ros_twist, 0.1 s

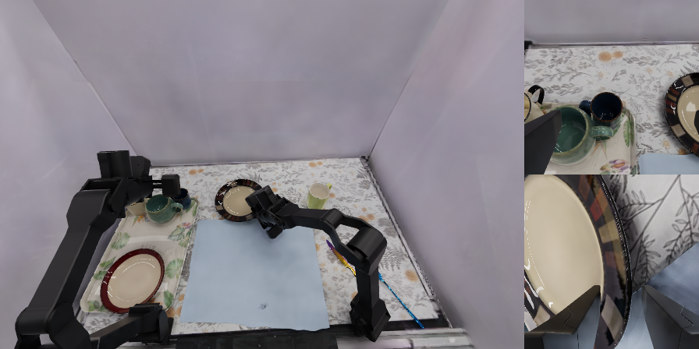R 374 8 36, 49 41 -77, -59 -50 -64, 27. L 351 306 295, 77 -1 -64, -1 -100 0, 86. Camera -71 -13 797, 66 -1 -75, -3 -100 -2

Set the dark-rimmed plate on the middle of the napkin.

right_twist: {linear: {x: 0.021, y: 0.016, z: -0.038}, angular: {x: 0.00, y: 0.00, z: 0.00}}
right_gripper: {position: 0.026}
left_twist: {linear: {x: 0.000, y: 0.000, z: 0.000}, angular: {x: 0.00, y: 0.00, z: 0.00}}
left_gripper: {position: 0.086}
